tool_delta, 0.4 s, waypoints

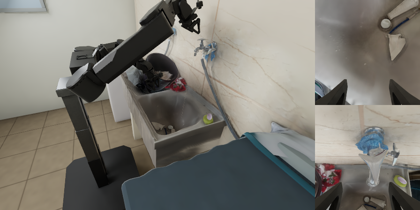R 213 144 955, 62 74 25, 38 0 -93, 58. L -11 556 1050, 39 90 -16, -52 7 -85, 54. Camera 855, 0 56 83, 100 0 0

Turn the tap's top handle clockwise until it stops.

done
